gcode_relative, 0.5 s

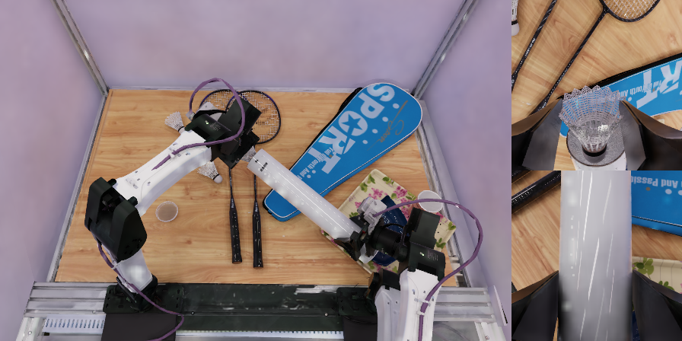R 154 -218 132, 55 74 -40, 80 -60 0, 64. L 358 54 204, 60 1 -80, 59 -68 43, 53. Camera -162 14 982, 50 0 -86, 1 -100 1

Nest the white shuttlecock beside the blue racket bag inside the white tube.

T1 G91 G1 X0.0 Y0.0 Z0.0 A0.0 B0.0 C0.0 S43.2
T2 G91 G1 X-7.4 Y-9.2 Z-3.3 A-5.1 B5.3 C-3.7 S42.7
